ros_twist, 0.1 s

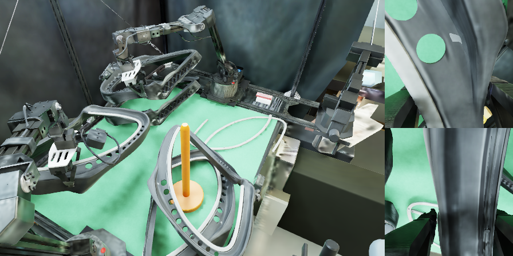R 188 -84 189, -24 -6 -97, 47 -88 -6, 44. L 159 317 148, -10 12 -99, -63 76 16, 55. Camera -335 523 723, 34 -65 -68, -89 -47 1

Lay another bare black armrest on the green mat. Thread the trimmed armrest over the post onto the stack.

right_twist: {linear: {x: 0.000, y: 0.000, z: 0.000}, angular: {x: 0.00, y: 0.00, z: 0.00}}
right_gripper: {position: 0.000}
left_twist: {linear: {x: -0.042, y: 0.006, z: 0.039}, angular: {x: 0.00, y: 0.00, z: 0.03}}
left_gripper: {position: 0.015}
